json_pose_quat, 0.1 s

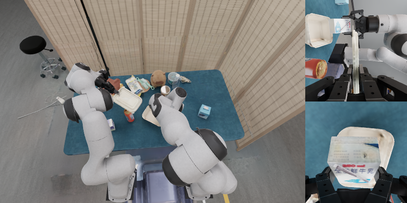R 412 -42 148, 14 25 -96, -90 44 -1, 59. L 503 278 269, -51 -83 -21, -11 -17 98, 8. Camera -99 38 1171, 50 -1 -87, -2 -100 0
{"right": {"position": [0.412, -0.042, 0.148], "rotation": [0.127, -0.526, 0.838, 0.072], "gripper": 0.059}, "left": {"position": [0.503, 0.278, 0.269], "rotation": [0.607, 0.747, -0.212, -0.171], "gripper": 0.008}}

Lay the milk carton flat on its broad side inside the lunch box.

{"right": {"position": [0.415, -0.021, 0.146], "rotation": [0.204, -0.503, 0.832, 0.112], "gripper": 0.019}, "left": {"rotation": [0.606, 0.747, -0.212, -0.171], "gripper": 0.000}}
